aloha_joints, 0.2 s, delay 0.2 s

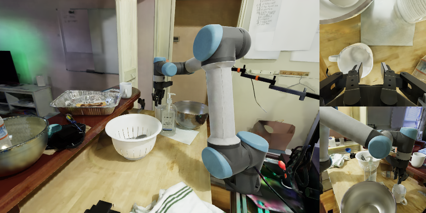R joints -231 -71 93 -112 -90 147, 482 -386 141, 0 0 -100, 31 95 0, 36. Camera 247 613 529, 20 -91 -37, -97 -23 4
[-4.035, -1.238, 1.618, -1.948, -1.572, 2.565, 0.42]

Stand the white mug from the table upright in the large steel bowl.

[-4.034, -1.224, 1.641, -1.987, -1.572, 2.565, 0.42]
